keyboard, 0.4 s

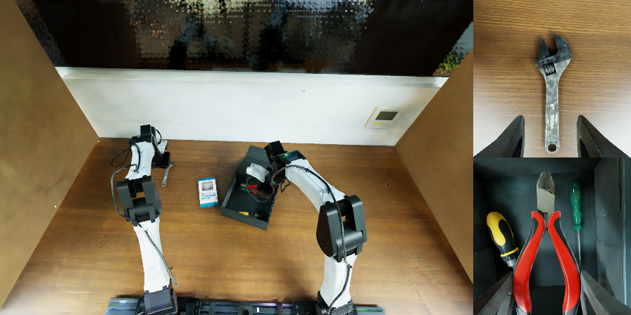R 108 778 454, -32 94 11, 41 3 91, 52. L -322 831 607, 1 96 29, 100 -2 1, 40. Camera 901, 1 78 62, 100 -2 0

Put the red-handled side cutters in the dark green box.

R> a12 f2 w1 q3 x41
